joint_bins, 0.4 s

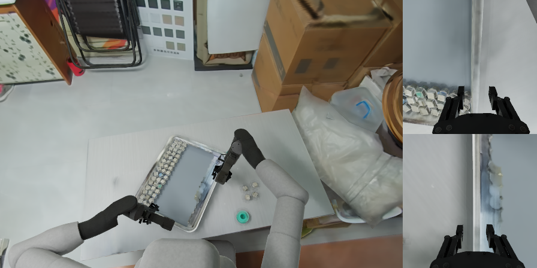R joints 78 20 -108 -47 14 -49 67, 445 -119 87, -30 31 -90, 39 90 18, 37. L joints -35 65 69 -127 20 34 -63, 272 176 85, 12 -15 -98, -90 40 -17, 38. Camera 52 -44 1221, 50 1 -87, 2 -100 0

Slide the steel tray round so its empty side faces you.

128 128 127 128 128 128 127 133 128 128 128 128 128 128 128 134
